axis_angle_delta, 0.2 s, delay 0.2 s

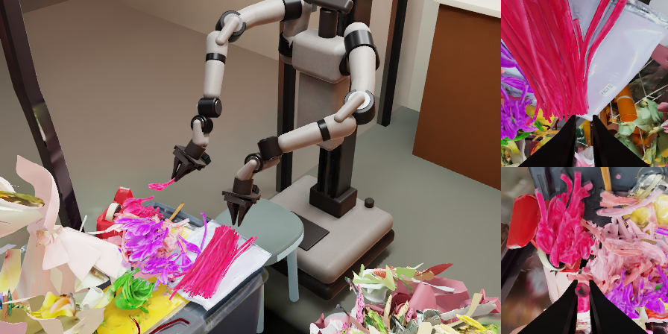R 561 -151 171, 60 -23 -76, 0 96 -29, 9. L 568 122 142, 43 16 -89, -35 94 0, 14. Camera 1562 1064 1277, -62 -55 -56, -67 75 0

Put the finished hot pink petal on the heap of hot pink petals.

right position: 0.7 -1.7 0.0; rotation: 0.21 -0.70 -0.69 0.2; gripper: 0.0
left position: 1.6 -1.0 -1.3; rotation: 0.04 -0.74 0.68 0.7; gripper: 1.4
